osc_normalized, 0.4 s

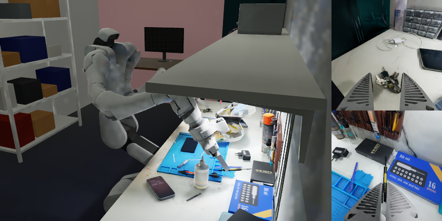R 412 -346 95, 49 22 -84, 42 -91 0, 9. L 169 551 52, 66 43 -62, 54 -84 0, 80. Base. Camera 477 -1377 709, -28 90 -34, 95 30 0

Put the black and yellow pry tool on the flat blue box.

[0.240, -0.587, -0.072, -0.002, 0.009, -0.440, 1.00, 0.000, 0.000, 0.000, 0.000, 0.000, 0.000, -0.35, 0.000, 0.000, 0.000]
